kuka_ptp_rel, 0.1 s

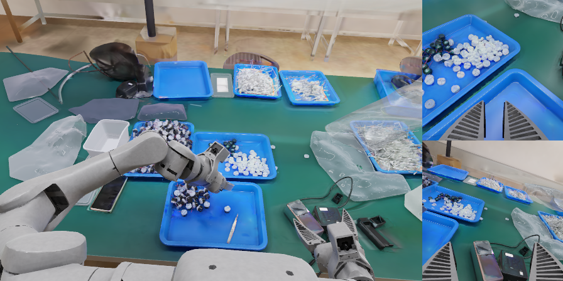R joints -155 6 5 -167 -20 -24 17, 362 -256 182, 93 0 -38, 12 -95 29, 119. L joints 38 46 56 -118 -94 58 38, 542 -10 86, 47 -42 -78, -65 -76 2, 27. Camera -109 33 852, 75 2 -66, 6 -100 4

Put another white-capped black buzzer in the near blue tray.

R: GRIP(118.6)
L: PTP_REL {A1 -1.29, A2 -1.29, A3 0.72, A4 3.53, A5 3.12, A6 -0.05, A7 -3.91}
L: GRIP(28.3)
